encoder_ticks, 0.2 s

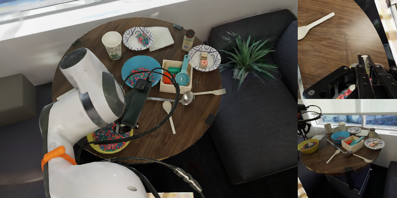R joints 24 -41 -19 -155 -32 104 -50, 305 -61 158, -11 -34 -94, -94 33 -1, 9. Camera 51 -113 861, 45 1 -89, 1 -100 0
2327,1585,1831,284,1689,3231,1484,9

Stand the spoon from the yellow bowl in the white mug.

2327,1587,1840,289,1692,3214,1489,0
